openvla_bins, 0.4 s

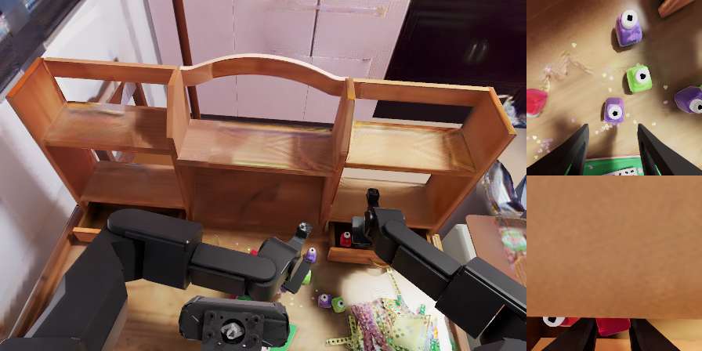R 263 167 934, 0 40 92, 100 8 -3, 27. L 53 231 834, 13 45 88, 84 42 -34, 45. Camera 859, 2 -62 -78

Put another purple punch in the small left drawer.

128 128 128 128 128 128 44 134 129 127 130 128 131 117
